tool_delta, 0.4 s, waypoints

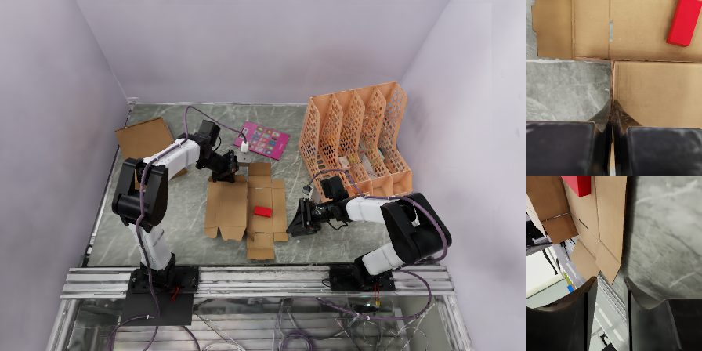R 131 910 344, -80 60 -1, 60 80 3, 31. L -72 867 512, 68 73 2, 3 -1 -100, 1. Camera 943, 3 85 52, 100 -4 0

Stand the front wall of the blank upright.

R497494516502498502499 L500500500500500500499
